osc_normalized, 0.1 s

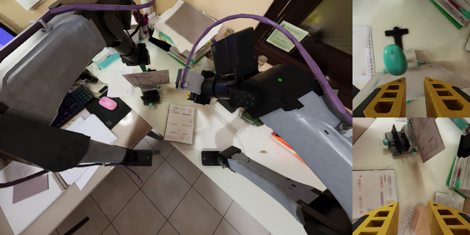R 264 -54 232, 45 47 -76, 89 -22 40, 31. L 410 145 220, 48 -8 -87, 0 -100 9, 19. Camera 51 -2 561, 29 0 -96, 0 -100 0

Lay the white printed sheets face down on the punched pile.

[0.000, 0.000, 0.000, 0.000, 0.000, 0.000, 0.35, -0.014, -0.003, 0.004, -0.014, 0.062, 0.004, 0.62]
